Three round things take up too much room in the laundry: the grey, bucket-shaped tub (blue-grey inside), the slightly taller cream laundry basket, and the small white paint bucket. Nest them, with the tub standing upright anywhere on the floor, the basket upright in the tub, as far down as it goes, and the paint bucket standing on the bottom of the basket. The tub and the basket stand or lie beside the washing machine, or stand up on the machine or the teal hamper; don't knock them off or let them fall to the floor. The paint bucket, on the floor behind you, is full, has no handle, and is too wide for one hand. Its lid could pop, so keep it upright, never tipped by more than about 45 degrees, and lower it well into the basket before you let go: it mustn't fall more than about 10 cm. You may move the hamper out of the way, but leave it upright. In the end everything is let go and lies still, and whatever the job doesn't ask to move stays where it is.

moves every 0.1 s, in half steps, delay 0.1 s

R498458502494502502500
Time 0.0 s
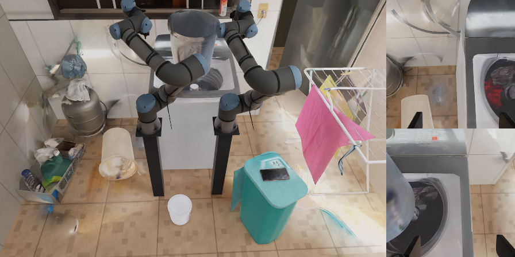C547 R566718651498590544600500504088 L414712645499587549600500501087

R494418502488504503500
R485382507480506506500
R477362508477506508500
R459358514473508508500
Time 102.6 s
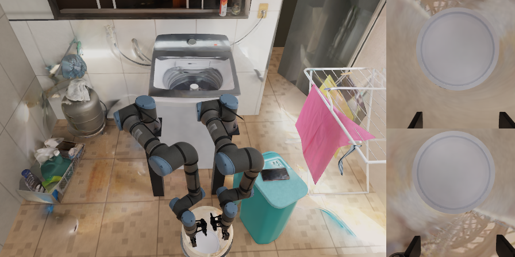C547 R549927424490599498478500598087 L504927414510600502522500402087

R504360504 L494358497
R504346504 L494342497
R506334503 L496330496
R506326503 L494322497
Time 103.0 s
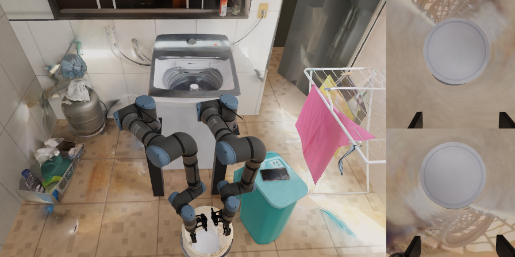C547 R549910424490599498478500598087 L504910414510600502522500402087

R504366504 L496362496
R504408504 L496404498
R502448502 L496446498
R502474502 L496472498
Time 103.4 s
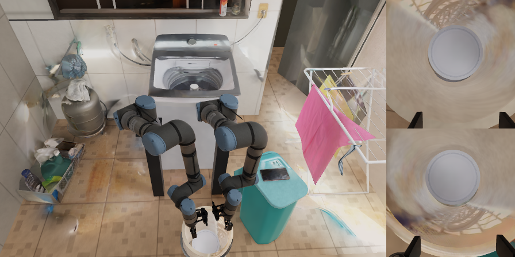C547 R549894424490599498478500598087 L504895414510600502522500402087

R502490502 L498486498
L498492496
R502508500 L498496496
R500510500
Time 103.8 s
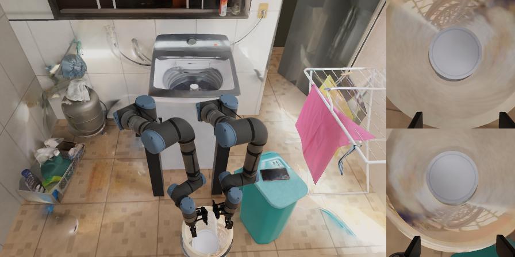C547 R550891425490599498478500598087 L503893414510600502522500402087

R500510498
R500510500
R500508500
R500504500
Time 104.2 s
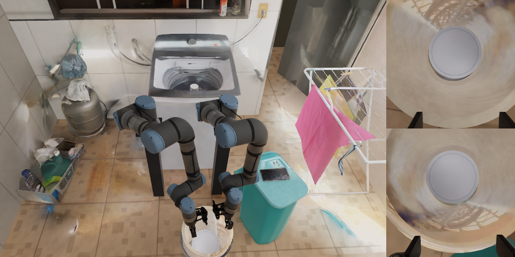C547 R550893425490599498478500598087 L503893413509600502522500402087

hold
hold
hold
hold
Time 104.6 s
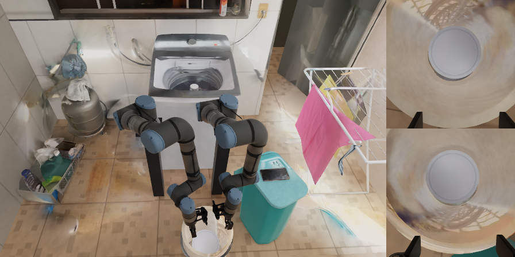C547 R550893425490599498478500598087 L503893413510600502522500402087

hold
hold
hold
hold
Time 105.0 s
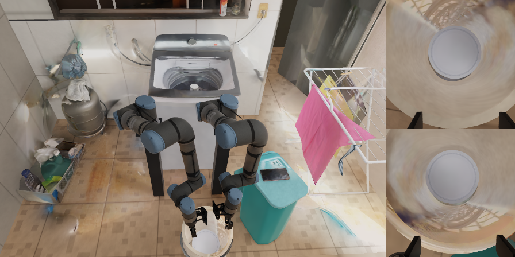C547 R550893425490599498478500598087 L503893413510600502522500402087

hold
hold
hold
hold
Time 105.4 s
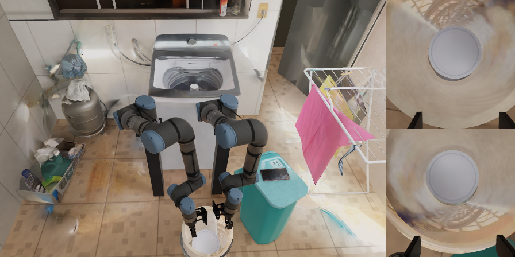C547 R550893425490599498478500598087 L503893413510600502522500402087

hold
hold
hold
hold
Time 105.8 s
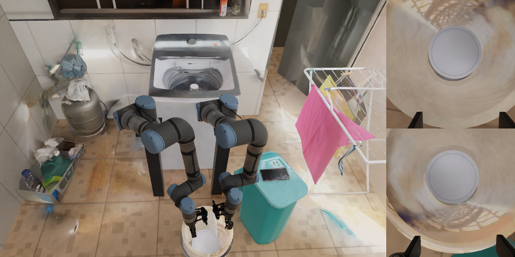C547 R550893425490599498478500598087 L503893413510600502522500402087

done
